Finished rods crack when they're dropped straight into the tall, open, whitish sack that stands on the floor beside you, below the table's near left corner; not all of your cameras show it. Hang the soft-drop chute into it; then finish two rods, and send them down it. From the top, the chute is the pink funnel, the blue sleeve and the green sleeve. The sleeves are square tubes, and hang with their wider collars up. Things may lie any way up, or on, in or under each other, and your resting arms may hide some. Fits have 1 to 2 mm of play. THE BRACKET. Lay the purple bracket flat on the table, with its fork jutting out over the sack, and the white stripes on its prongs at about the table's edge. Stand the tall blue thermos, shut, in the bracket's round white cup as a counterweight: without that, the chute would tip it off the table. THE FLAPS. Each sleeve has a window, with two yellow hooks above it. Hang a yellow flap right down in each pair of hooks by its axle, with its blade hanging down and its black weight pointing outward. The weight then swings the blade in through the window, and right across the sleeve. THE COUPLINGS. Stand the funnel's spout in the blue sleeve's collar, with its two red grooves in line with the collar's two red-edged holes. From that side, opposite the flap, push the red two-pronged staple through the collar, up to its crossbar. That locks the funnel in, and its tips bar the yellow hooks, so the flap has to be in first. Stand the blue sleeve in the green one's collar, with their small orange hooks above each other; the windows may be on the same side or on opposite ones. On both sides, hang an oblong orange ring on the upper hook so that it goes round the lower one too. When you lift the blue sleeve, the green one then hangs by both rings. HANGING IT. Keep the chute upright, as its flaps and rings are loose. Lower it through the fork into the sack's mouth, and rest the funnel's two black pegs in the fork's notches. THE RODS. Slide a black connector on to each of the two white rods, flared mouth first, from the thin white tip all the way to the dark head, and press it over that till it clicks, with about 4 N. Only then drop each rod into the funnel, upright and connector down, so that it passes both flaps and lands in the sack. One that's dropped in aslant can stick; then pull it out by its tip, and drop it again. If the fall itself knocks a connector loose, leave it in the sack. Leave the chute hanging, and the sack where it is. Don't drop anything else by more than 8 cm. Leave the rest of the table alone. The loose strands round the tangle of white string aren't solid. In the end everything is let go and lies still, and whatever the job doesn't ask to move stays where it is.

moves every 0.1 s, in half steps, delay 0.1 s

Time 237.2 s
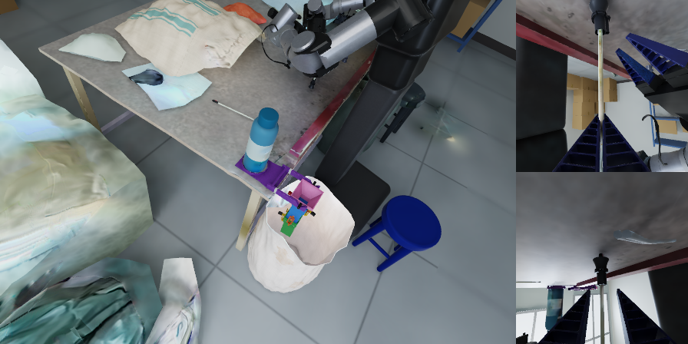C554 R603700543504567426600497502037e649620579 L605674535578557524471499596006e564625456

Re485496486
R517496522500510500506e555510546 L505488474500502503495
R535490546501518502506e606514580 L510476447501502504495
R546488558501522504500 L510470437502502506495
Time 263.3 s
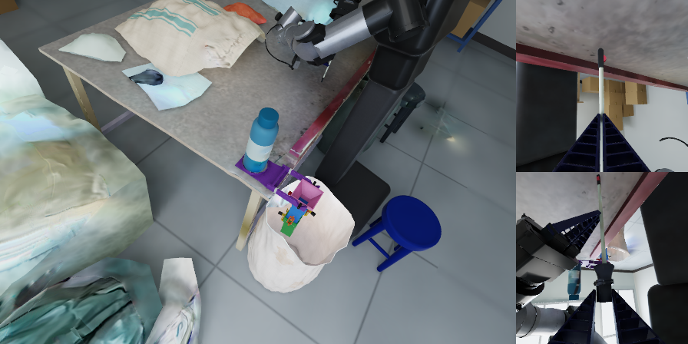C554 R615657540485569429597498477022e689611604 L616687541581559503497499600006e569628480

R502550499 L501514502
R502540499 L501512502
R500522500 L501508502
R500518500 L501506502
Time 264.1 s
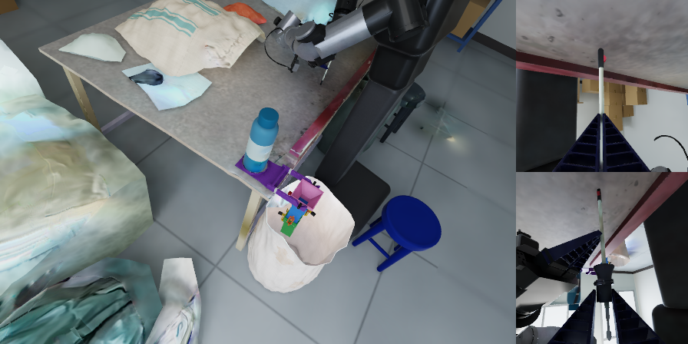C554 R615669540485569429597498477022e689617601 L616691541581559503497500600006e571629481

R500512500e506514491 L501504502
R498508501 L501504502
R498508501 L500504500
R500510500 L498504501
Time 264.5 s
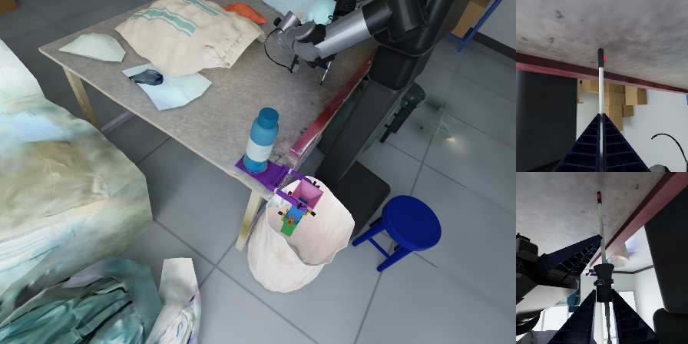C554 R615672539485569429597497477022e689619600 L616691541581559503497500600006e571629482

R500508500 L501504502
hold
hold
hold
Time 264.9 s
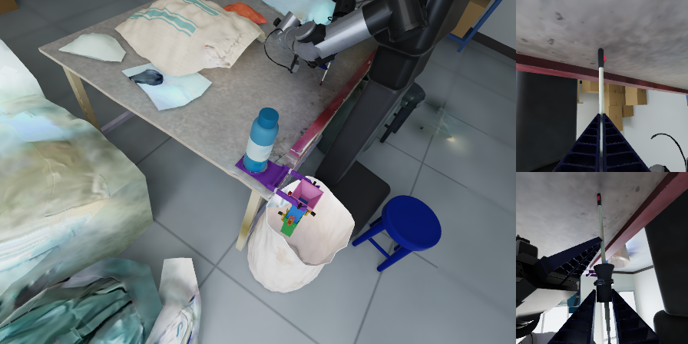C554 R615673540485569429597497477022e689619600 L616692541581559503497500600006e571629482

hold
hold
hold
hold
L497500500502500499523
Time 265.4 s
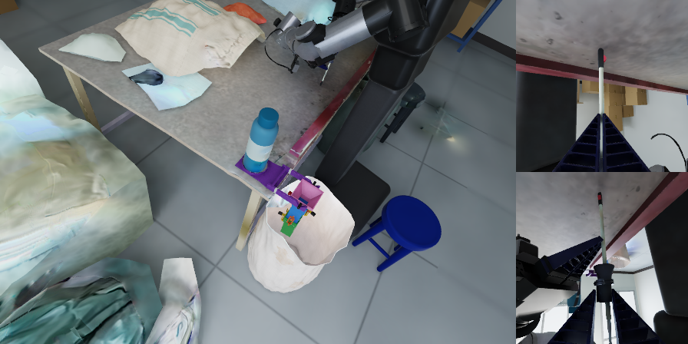C554 R615673540485569429597498477022e690619600 L616692541581559503497499600006e571629482

L497500500502500499523
L500500500499498498516
L500500500
hold
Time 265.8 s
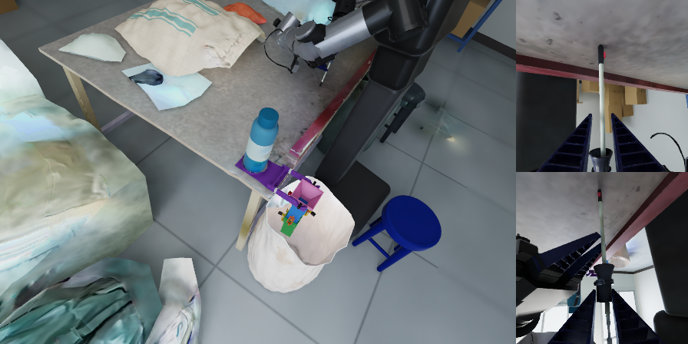C554 R615673540485569429597498477022e690619600 L616692541581558503497499600027e571629482

hold
hold
L479484499
L456468498
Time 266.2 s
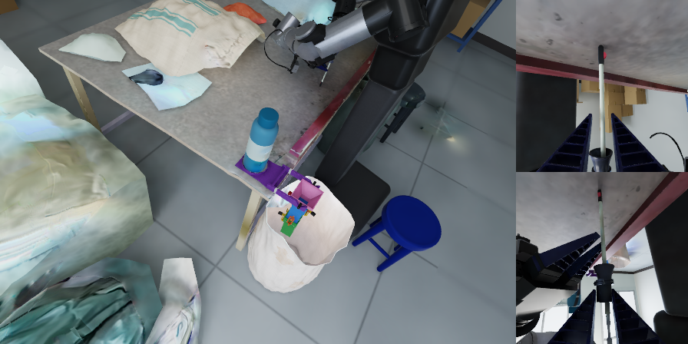C554 R615673540485569429597498477022e690620599 L616691541582558503497499600027e571629482

R500530500501500502490 L448468501
R500556500 L463476501
R504560499 L471482502
R501536502 L481488502
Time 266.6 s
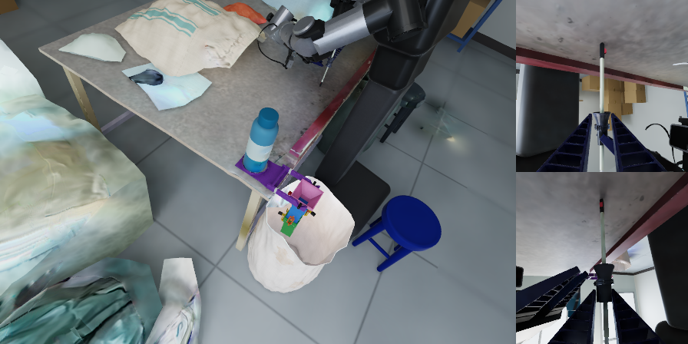C554 R615680539484569429597499477022e689622598 L608686541582558503497499600027e567626482

R500528500 L491494502e488486501
R500530500 Le488486501
R503530500
R501526502
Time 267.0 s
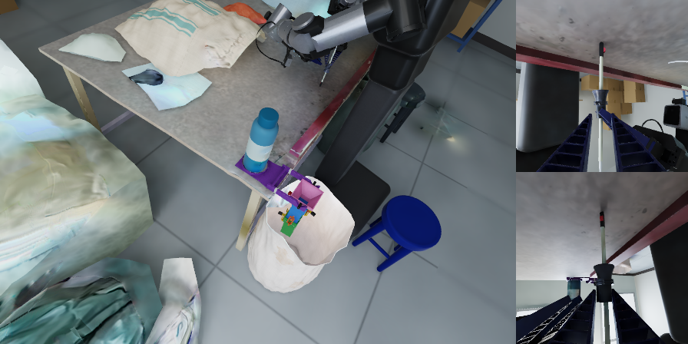C554 R615687539484569429597499477022e689624595 L606684541582557503496499600027e566624482

R500520500
R500516500
R500512500
R500512500
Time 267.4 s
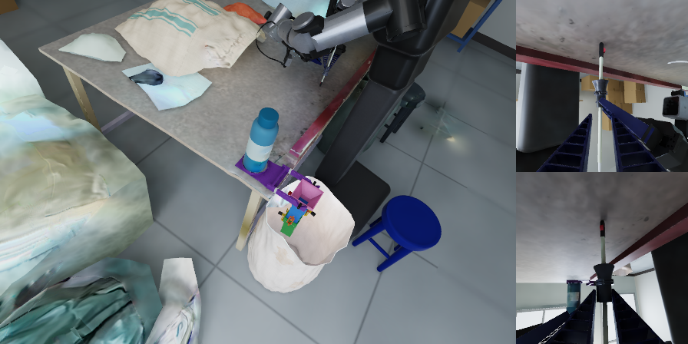C554 R615691539484569429597499477022e688626594 L606684541582558503496499600027e566623482

R500512500
R501510502
R501510502 Le491490502
R500506500 Le491488502
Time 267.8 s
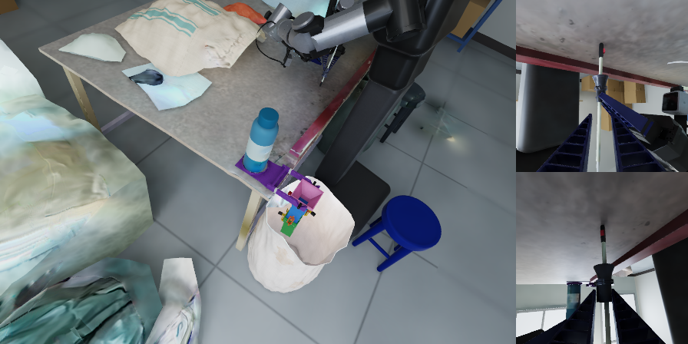C554 R615693540484569429597499477022e687627594 L606684541582558504496499600027e565623482

hold
hold
hold
hold
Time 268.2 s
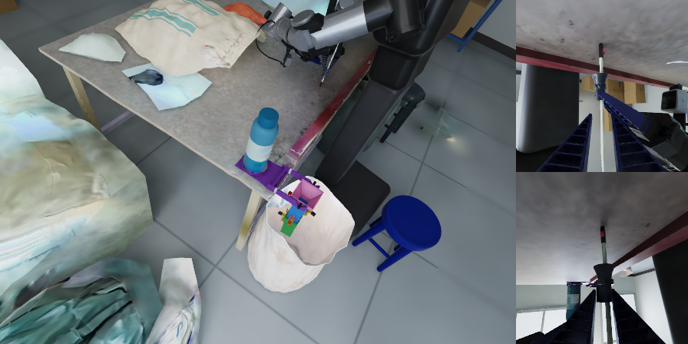C554 R615693540484569429597499477022e687627593 L606684541581558503497499600027e564622483

hold
hold
hold
hold
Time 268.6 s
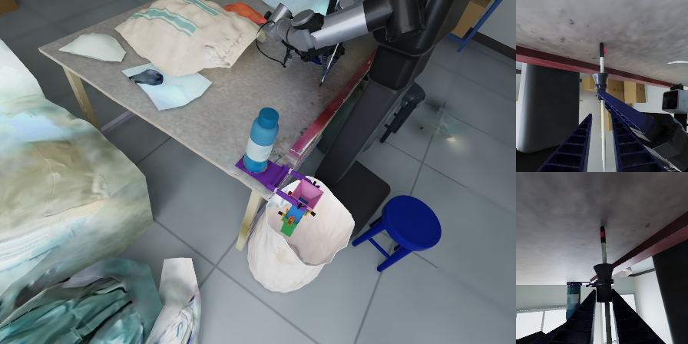C554 R615693540484569429597499477022e687627593 L606684541582558503497499600027e564622482

hold
R501516502 L518488501
R504530502 L535474503
R504536502 L546468501
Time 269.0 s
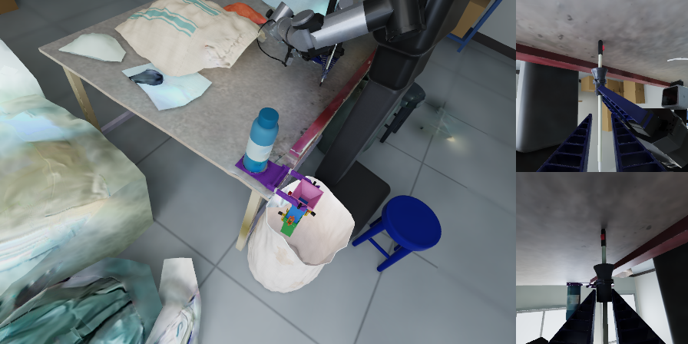C554 R615695540484569429597499477022e687627593 L608683541581558503496500600027e564622481

R503530500 L540470500
R503520500 L527480499
R503514500 L521484501
R500512500 L520486500
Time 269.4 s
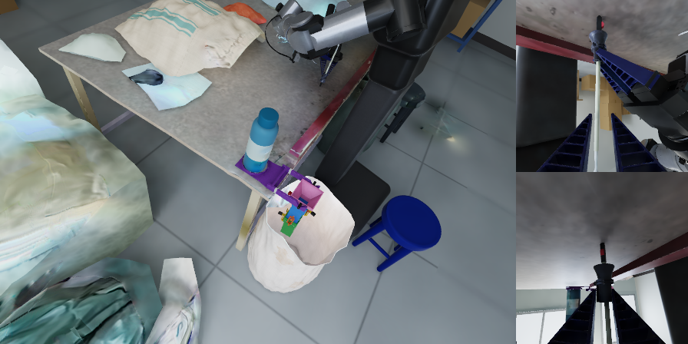C554 R615701540484569429597499477022e686629591 L615677542581558503497499600027e563622478

R500512500 L520488500
R500510500 L514492499
R500506500 L510494500
R502504499 L509494498
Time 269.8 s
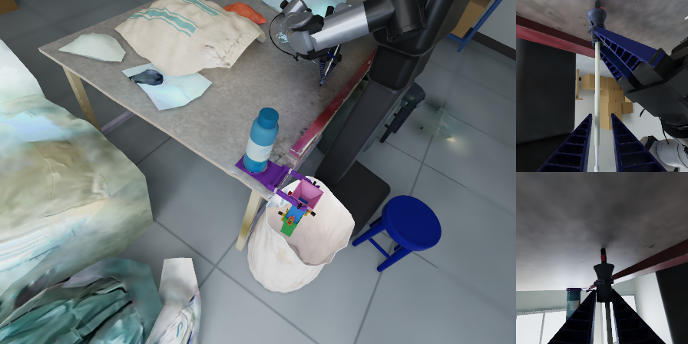C554 R615703540484569429597498476022e685630590 L618675542582558503497499600027e563622478

R501504502 L504498499
R503506500
R502508499
R502510499
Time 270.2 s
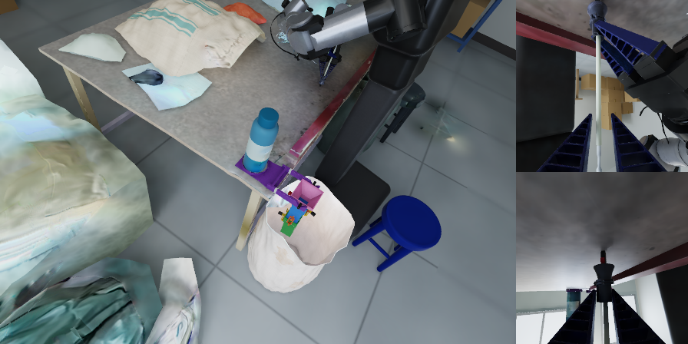C554 R615703540484569429597499477022e685630590 L619674542581558503497499600027e562621477

R500510500
R500506500
hold
hold
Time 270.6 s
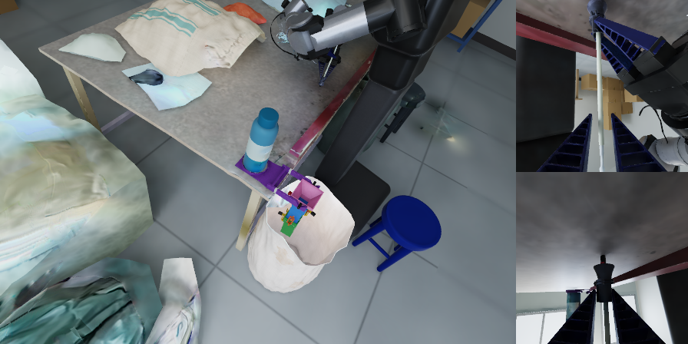C554 R615705540484569429597498476022e684631589 L619674542581558503496499600027e562622477

hold
L502500499500502500473
L502500499500502500473
L500500500500500500487
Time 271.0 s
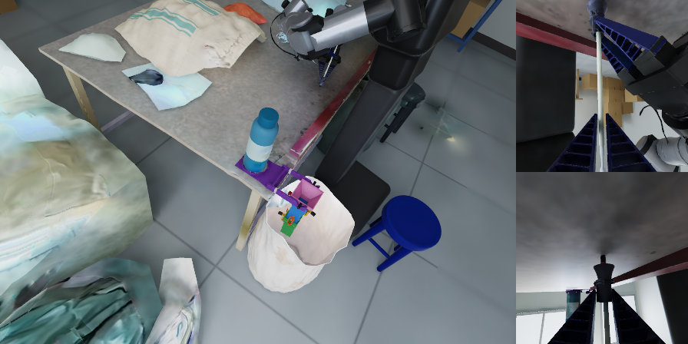C554 R615705540484569429597498477022e684631589 L619674542582558503497499600010e563622477

L500498500500500500495
L500498500500500500495
L500500500500500500495
R506508501
R510516503
R511522504
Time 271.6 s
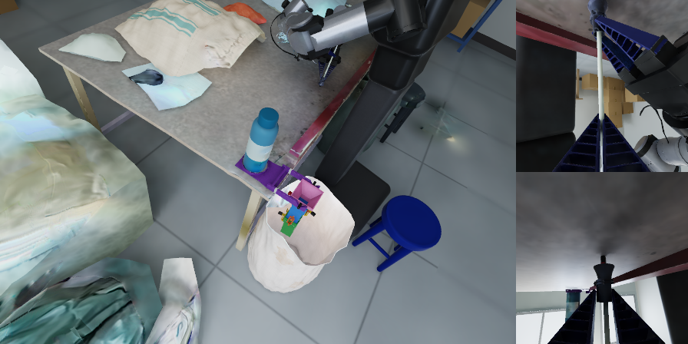C554 R615705540484568429597499477022e684631589 L619674542582558503497499600006e563622477

R514524505
R514518505
R514516505
R514514505
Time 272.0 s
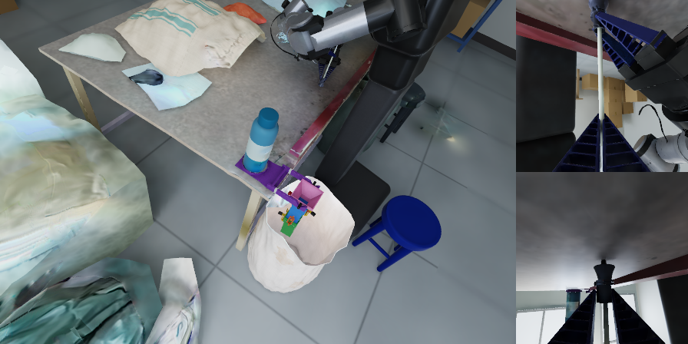C554 R615707540483568428597500477022e684631588 L619674542582558503497499600006e563622477

R514514505
R514514505
R510510503
R507508502
R507504502
R504502502
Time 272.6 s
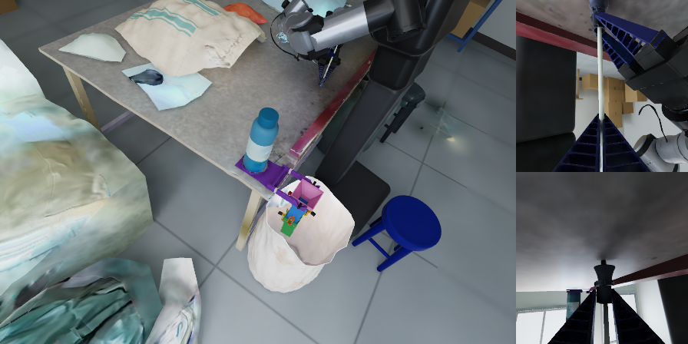C554 R615707540483568429597499476022e684631588 L619674542582558503497499600006e563622477

R500500500
R499496498
hold
hold
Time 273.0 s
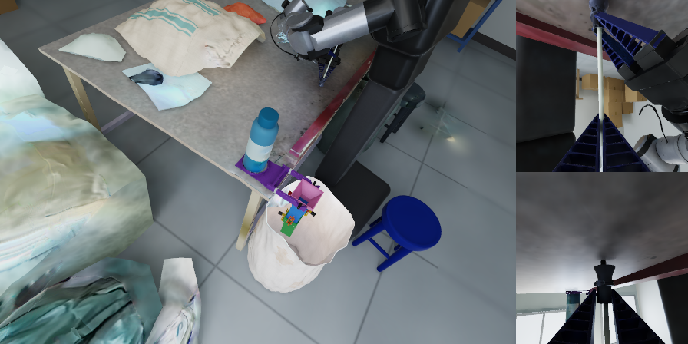C554 R615707540484569429597499477022e684631588 L619674542582558503497499600006e563622477

hold
hold
R500494500
R500488500
R499490498
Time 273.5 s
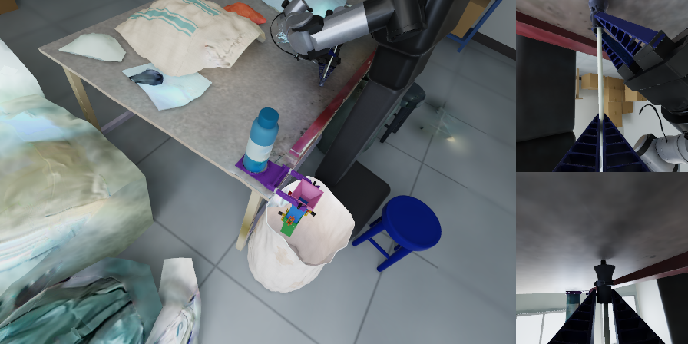C554 R615706540484569430597498476022e684631589 L620674542582557503497499600006e563622477

R498494497
R498496497 L499504498
R498494497 L499504498
R498494497 L499504498
R498494497 L499504498
R498496497 L499504498
R498496497
R498496497 L499504498
R497496500 L499504498
R497496500 L499504498
L499504498
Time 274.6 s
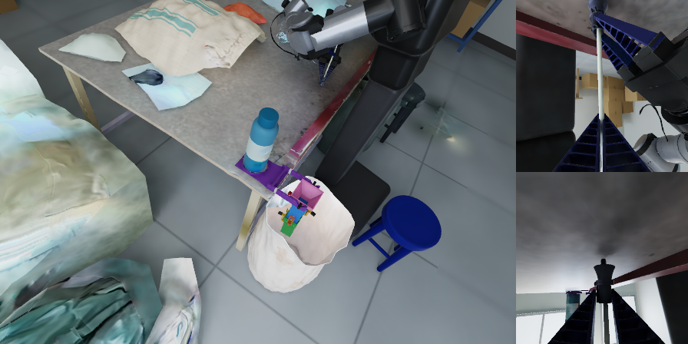C554 R616706540484569429597498477022e684631589 L620674542582557503497499600006e563622478

L499504498
hold
R501504502503500500483
R501504502503500500483
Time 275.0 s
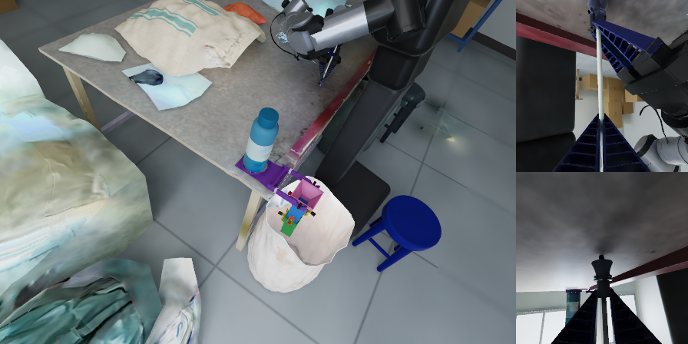C554 R615705540484569429597499477017e684631589 L619674542581558503497499600006e563622478

R502504503502500499483
R502504503
R501504502
R503502500
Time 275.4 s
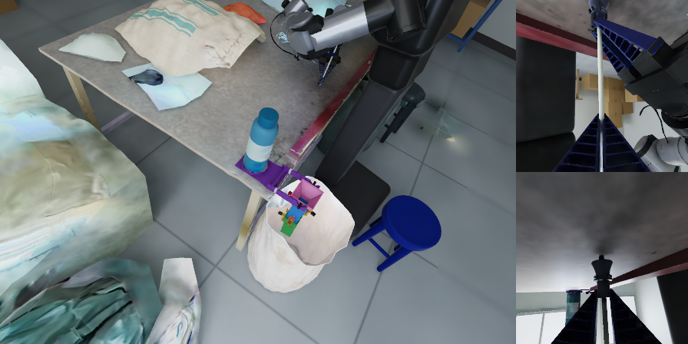C554 R615705540484569429597499477017e684631589 L619674542581558503497499600006e563622478

hold
R503502500500500500520
R503502500500500500520
R503502500502500499516
hold
